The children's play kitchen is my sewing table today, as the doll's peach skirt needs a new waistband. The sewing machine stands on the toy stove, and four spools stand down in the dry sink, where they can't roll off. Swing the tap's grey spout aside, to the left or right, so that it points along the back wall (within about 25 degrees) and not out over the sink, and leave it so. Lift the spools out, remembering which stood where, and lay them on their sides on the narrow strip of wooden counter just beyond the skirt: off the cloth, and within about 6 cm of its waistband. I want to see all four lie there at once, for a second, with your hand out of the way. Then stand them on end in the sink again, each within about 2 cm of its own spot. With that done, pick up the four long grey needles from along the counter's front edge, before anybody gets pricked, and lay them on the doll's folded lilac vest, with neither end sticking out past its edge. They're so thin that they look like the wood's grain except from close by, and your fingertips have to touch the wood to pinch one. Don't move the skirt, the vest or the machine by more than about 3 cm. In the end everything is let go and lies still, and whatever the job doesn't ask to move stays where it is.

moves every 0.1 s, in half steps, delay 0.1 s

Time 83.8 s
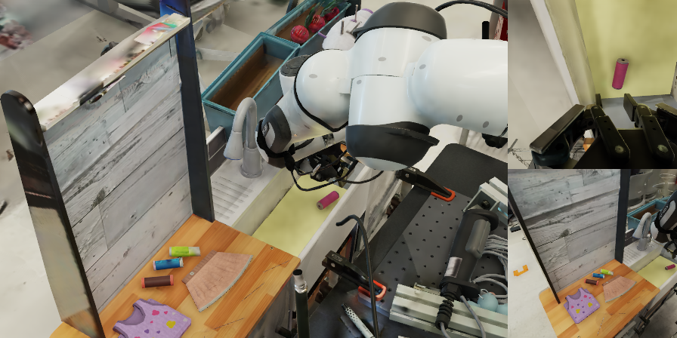C542 R543770533529595511426514566037e545636437

R482562503
R482574505e526552537
R488570507e528544543
R489558513
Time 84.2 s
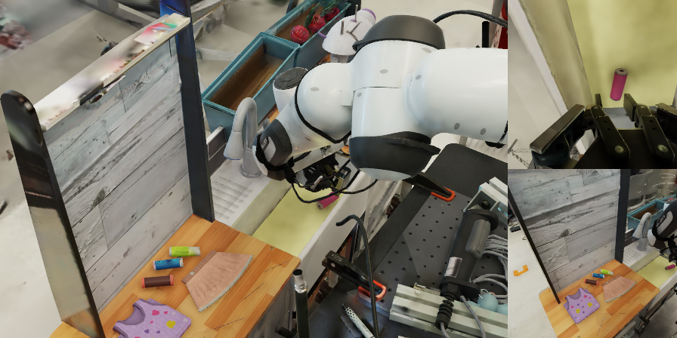C542 R541778532530595511427516566037e546640438

R487544519
R487536519
R487534515e522518533
R487536511e522516533
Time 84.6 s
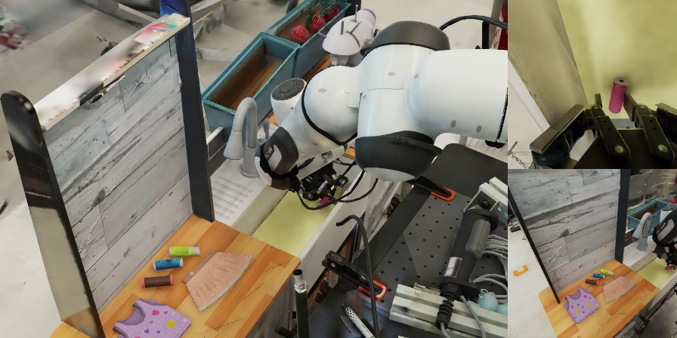C542 R540784533531595510427517566037e549645442

R490526509
R491516512
R491508512
R492506510
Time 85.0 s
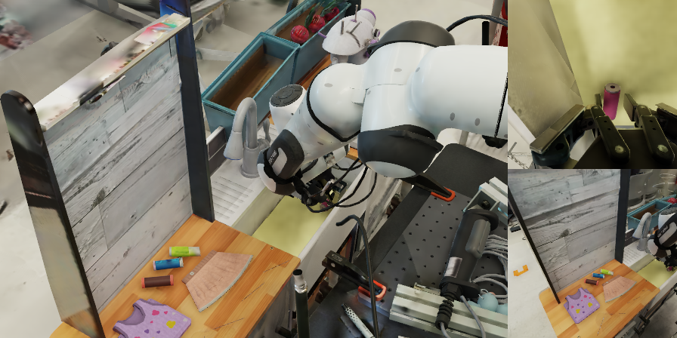C542 R540788533531595510427517566037e551646445

R492504508
R496504506
R500504504
R502502502
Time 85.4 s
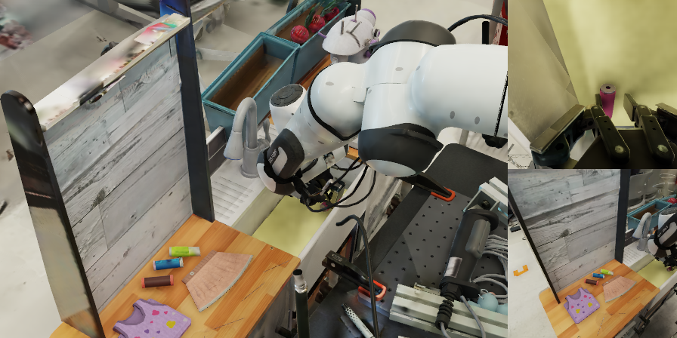C542 R539788534529595511426515566037e552647446

hold
hold
hold
hold
R500500500500500500462
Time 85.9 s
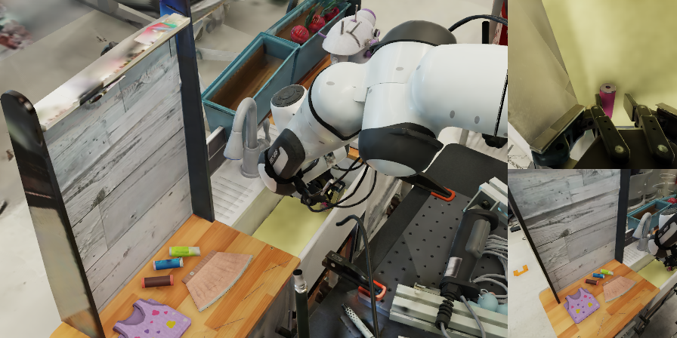C542 R539788534529595511427514566037e552647446

R500500500500500500462
R500500500500500500466
R500500500500500500475
R500500500500500500479
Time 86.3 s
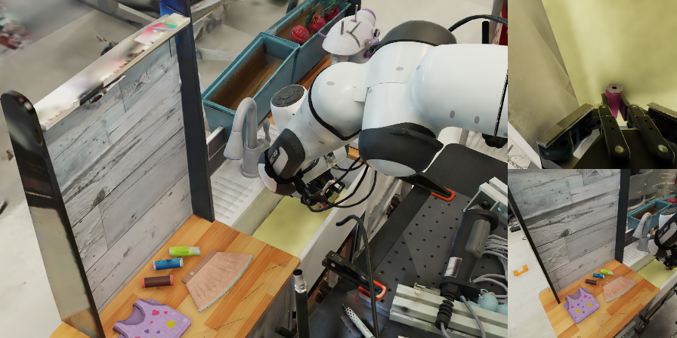C542 R539788534529595511427514566021e552647446

R500500500500500500479
R500500500500500500479
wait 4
R500476500
R502452498
R506418494
R515386489
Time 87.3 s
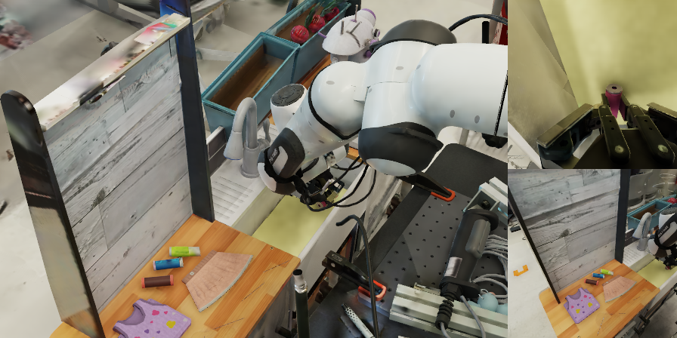C542 R538787535528595512426513566021e551645446

R521356477e463348476
R528336465496496498490e466326468
R515332433490476500490
R501338402484458501490
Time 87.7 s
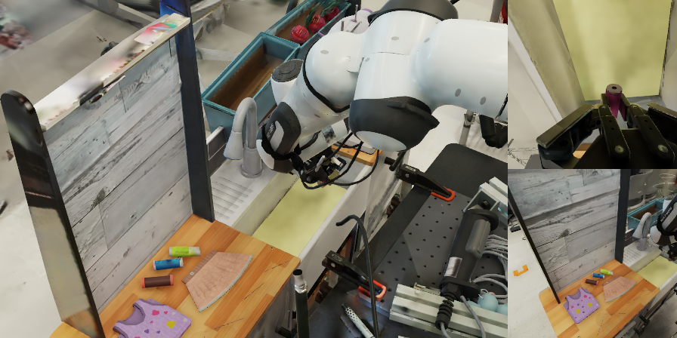C542 R538771538528595515425512566021e548632444

R479366369478436503490
R466392348476422503490
R458414344474412505490
R458424348474408505490
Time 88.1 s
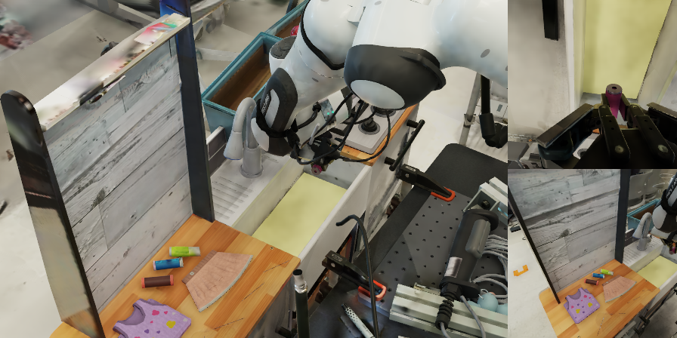C542 R531754526522596516409514539021e546611438

R459426356476406505490
R459426364476406505490
R459426368478406505490
R456428372478406505490
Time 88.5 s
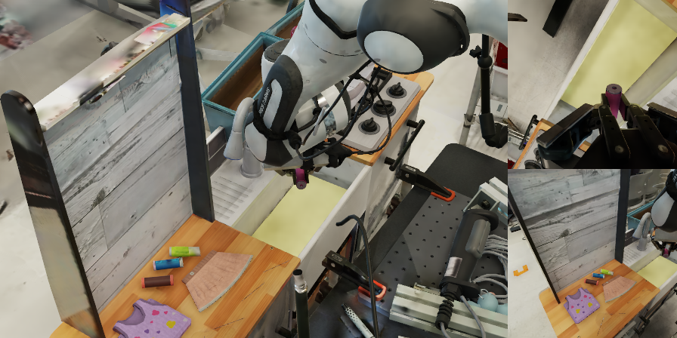C542 R520747508512598514401513491021e549596434

R456434378482406507490
R456440386486406507490
R455450398492404510490
R455460406498404510490
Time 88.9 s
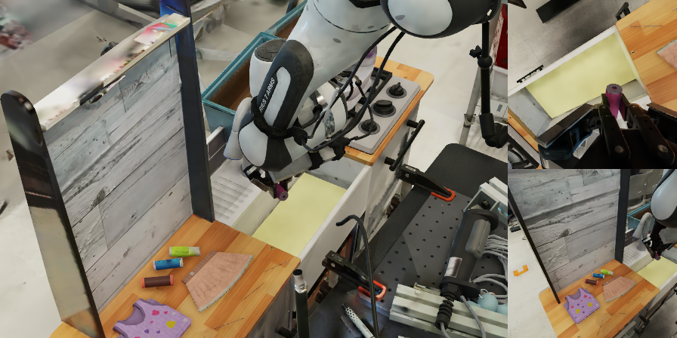C542 R508740492502599510416507446021e553586433

R454478422509406512490
R453494438519410517490
R452518458531414522490
R451536474537418524490
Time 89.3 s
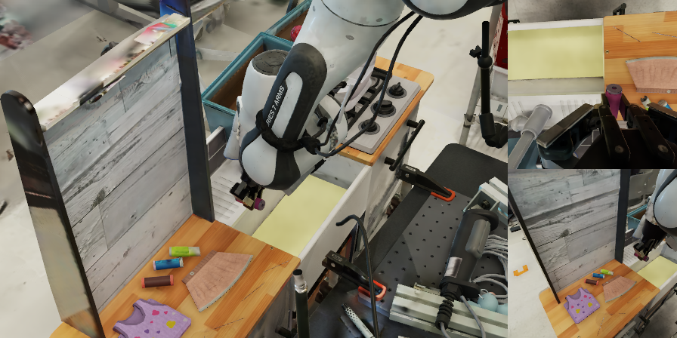C542 R496736482487598514449506414021e555584434

R448558489535434520490
R444574499531446518490
R444576507522464509490
R439574513514478505490
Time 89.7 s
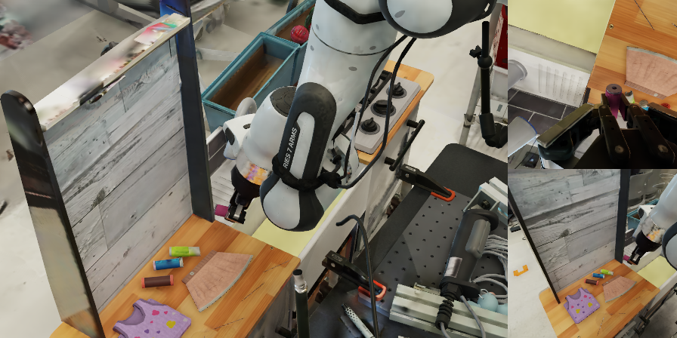C542 R486742479470592523477517404021e551592436

R455552514508488500490
R471530511506492500490
R488516503504494498490
R498510500504494496490
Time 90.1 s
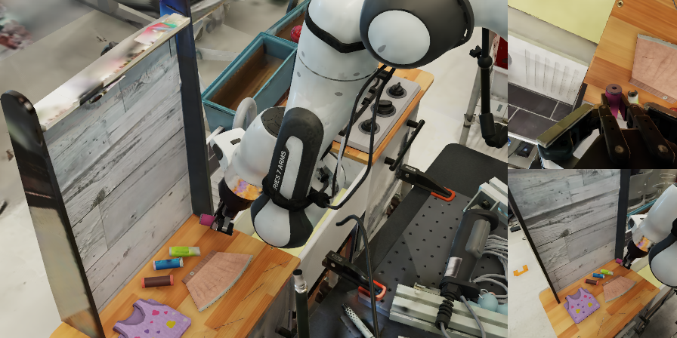C542 R480749481466591525482519404021e548601437

R504506496502494496490
R506508496502494496490
R508508496502496496490
R508506496
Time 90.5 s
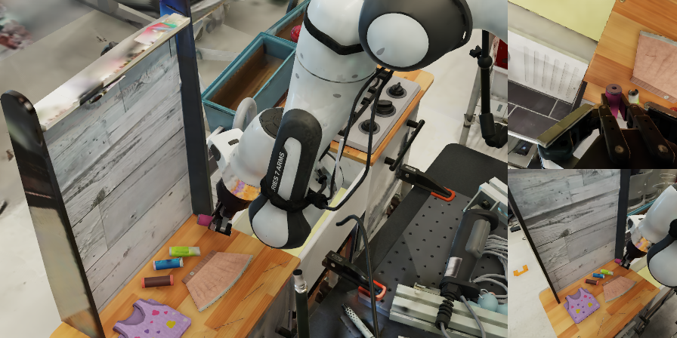C542 R479749481466591525483520403021e548602437

R506504498
R504500502
R504498504
R504498504
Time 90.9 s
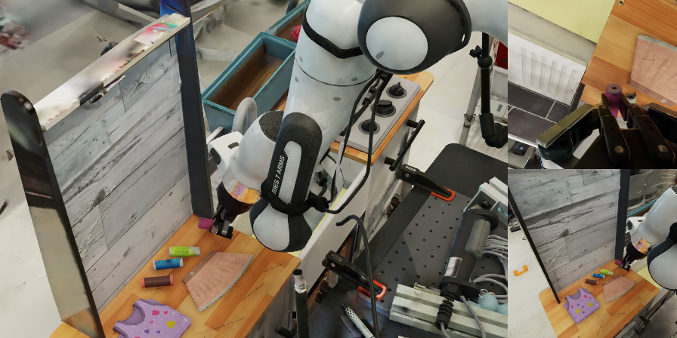C542 R479750480466591525485521403021e547603436

R504498502
hold
hold
hold
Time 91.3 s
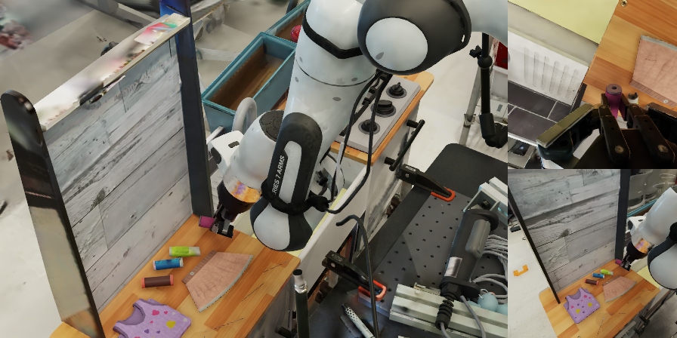C542 R480750481466591525485521403021e547603436

hold
R498514502
R494532506
R492542508
R488550509
R486548509
R486544509
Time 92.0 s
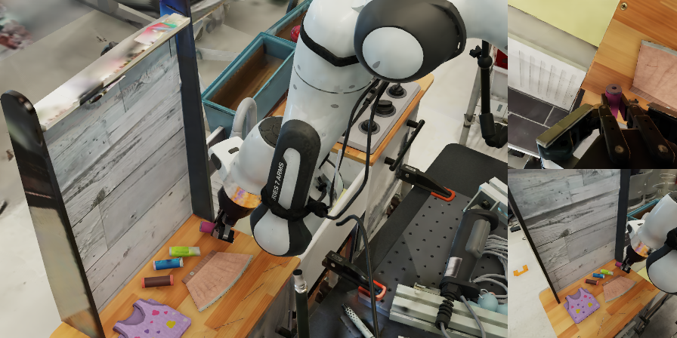C542 R480754481467591525485521403021e546606437

R486532509
R488520507
R490512507
R490508507
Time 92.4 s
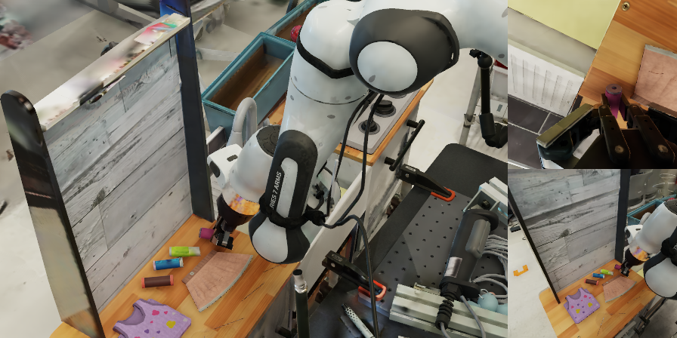C542 R479758481467591525486521403021e546610437

R492506506
R492506506
R494506506
R498506504
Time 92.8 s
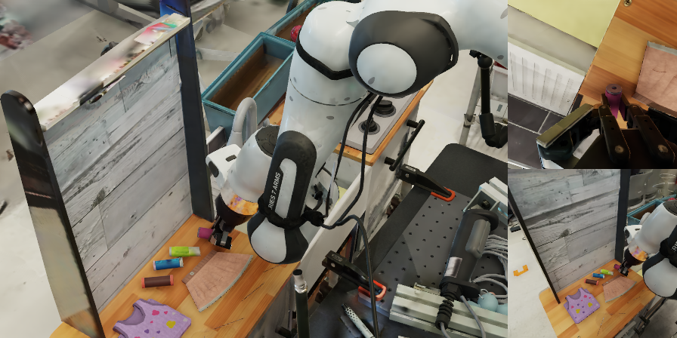C542 R478759481467591525485521403021e545611437

R500504502
hold
hold
hold
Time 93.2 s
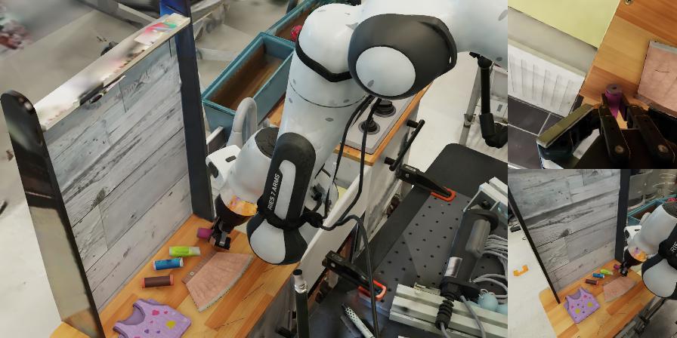C542 R478759482467591525484521404021e545612437

hold
hold
R500498498498500500514
R500498498498500500512
R500498498498500500512
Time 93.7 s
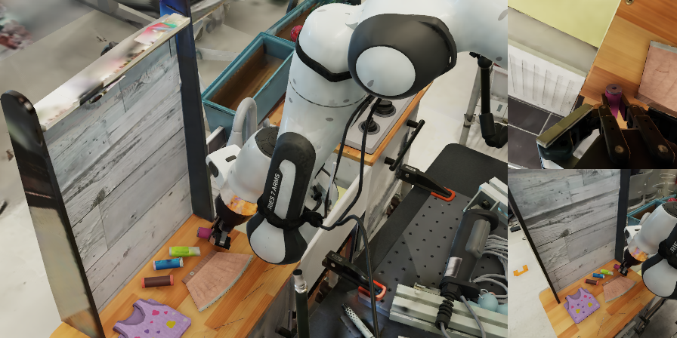C542 R478759482467591525484521404021e545612437

R498498496500498500511
R498498496
R498498496
hold
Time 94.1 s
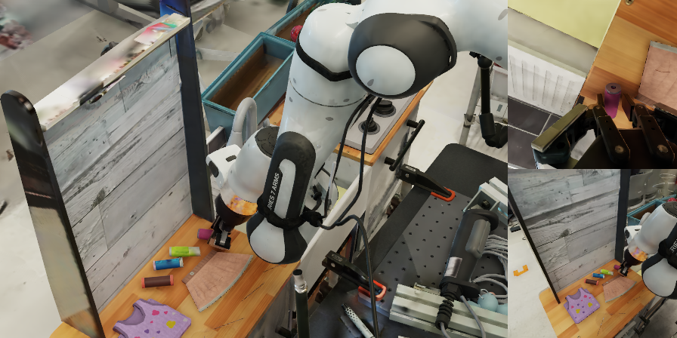C542 R478760482467591525484521404033e546612437

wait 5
R510474497
R518450495
R535416476
R550390456498500498500
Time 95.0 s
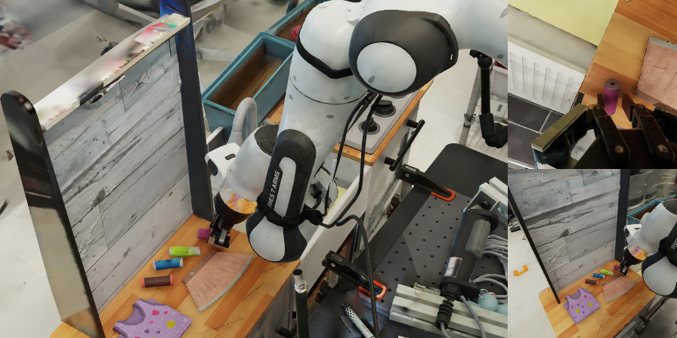C542 R478757482466591525484521403033e546609437

R548366426492512496500
R539348402484522493500
R526340383476540491500
R516334375469552488500
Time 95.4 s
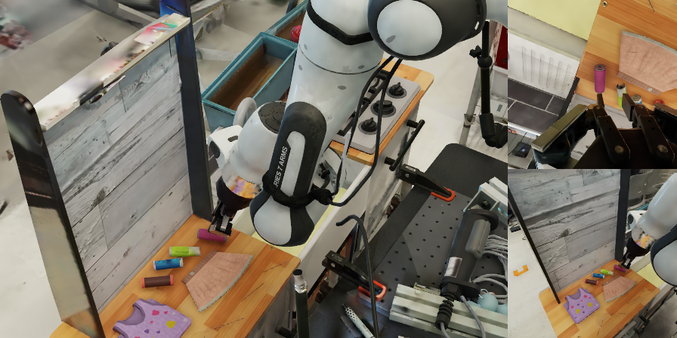C542 R480741474468592523480517403033e550593431

R510332376467558486500
R508334378465560486500
R516384417474546491500
R524434455484530495500
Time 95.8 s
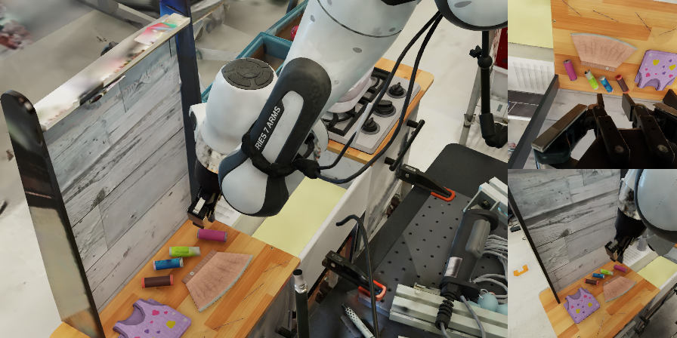C542 R476718455478597514459504409033e557574416

R531480490492520498500
R532504508498514496500
R526510509500512498500
R516506503500510498500
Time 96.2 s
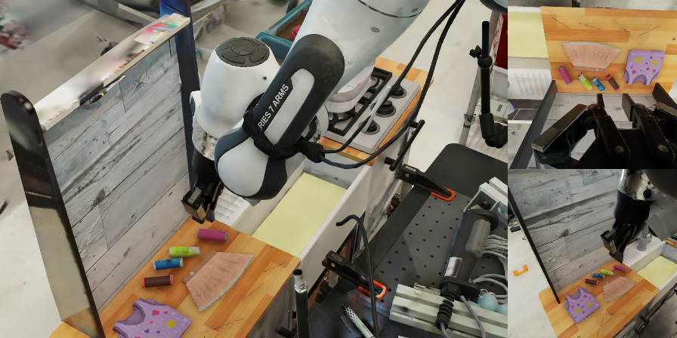C542 R478712452481597511452500412033e562568412

R508502498500508500500
hold
hold
hold
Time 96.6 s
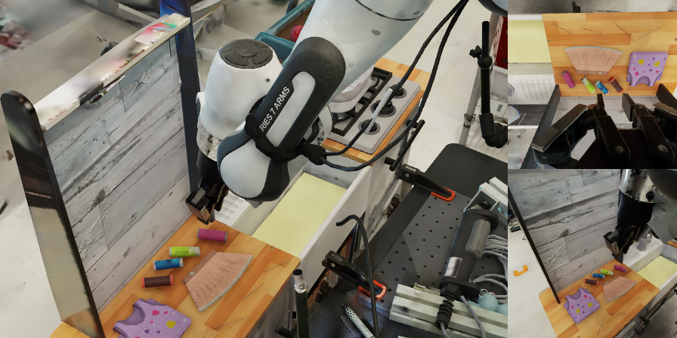C542 R480712452482598511449500414033e562568411

hold
R500500504
hold
hold
